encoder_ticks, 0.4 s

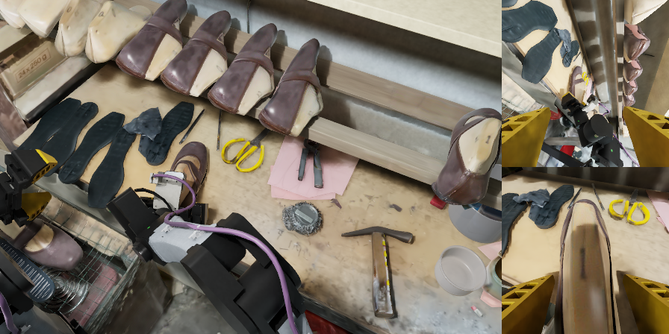R joints 62 135 90 -8 43 41, 356 188 30, 81 5 -58, 9 -100 3, 87. L joints 62 86 59 -59 68 9, 254 383 199, 83 -41 -37, 22 -36 91, 92. Camera -78 -79 814, 59 14 -80, 24 -97 1
2748,3582,3070,1952,2538,2510,87,2752,3025,2715,1375,2824,2151,92

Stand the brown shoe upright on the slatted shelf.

2743,3582,3071,1974,2523,2498,87,2752,3025,2715,1375,2824,2151,93
